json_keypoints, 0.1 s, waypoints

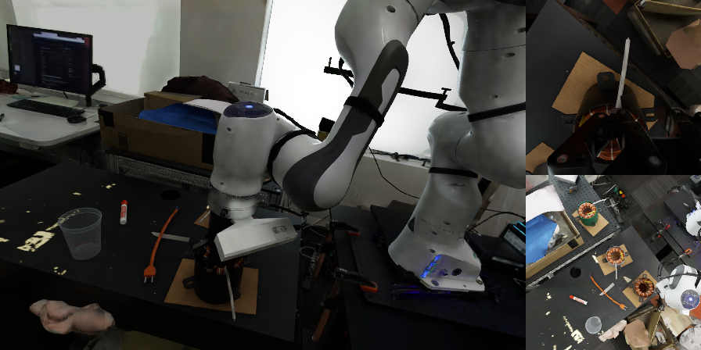R 480 197 148, 3 -3 -100, 78 63 1, 35. Camera 406 577 572, 6 -90 -44, -98 -14 16
{"arm": {"points": [476.7, 199.7, 268.2, 458.6, 179.4, 148.1, 501.2, 213.9, 148.4]}}

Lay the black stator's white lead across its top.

{"arm": {"points": [451.6, 210.6, 283.0, 433.3, 188.7, 163.3, 478.4, 218.0, 163.2]}}
